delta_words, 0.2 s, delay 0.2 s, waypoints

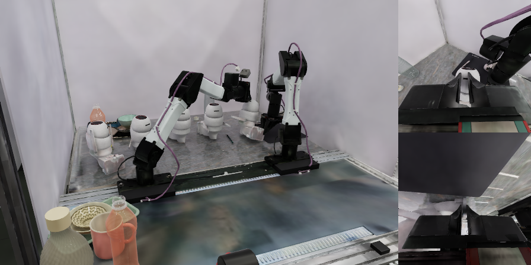R 333 540 1387, -11 99 -12, 53 -5 -84, 11. L 251 384 1473, 61 10 79, 79 -1 -61, 16. Camera 584, 0 37 93, 100 0 0

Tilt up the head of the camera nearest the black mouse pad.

R left 5 up 3 near 3 ccw 1 tipleft 1 close 11 L left 2 up 34 near 4 tipaway 2 tipright 2 close 1
